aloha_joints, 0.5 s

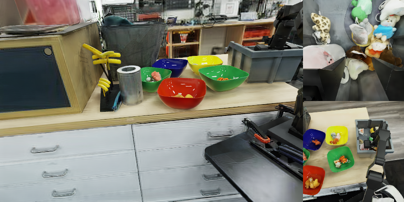R joints -44 136 128 -73 -5 -18, 367 -336 92, 17 -4 -99, -44 -90 -3, 54. Camera -187 581 387, 81 -33 -48, -41 -91 -6
[-0.768, 2.381, 2.226, -1.267, -0.080, -0.306, 0.63]

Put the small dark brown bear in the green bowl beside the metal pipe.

[-0.776, 2.453, 2.221, -1.227, -0.140, -0.349, 0.65]
